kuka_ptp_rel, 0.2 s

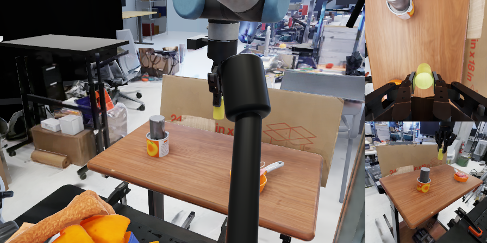R joints -190 -59 79 -110 -90 -103, 696 15 179, -1 0 -100, 100 5 -1, 27. Camera 3 -262 446, 79 45 -42, 49 -87 0

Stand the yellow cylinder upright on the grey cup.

PTP_REL {A1 3.87, A2 -2.57, A3 3.28, A4 -0.69, A5 0.02, A6 3.87}
GRIP(14.0)
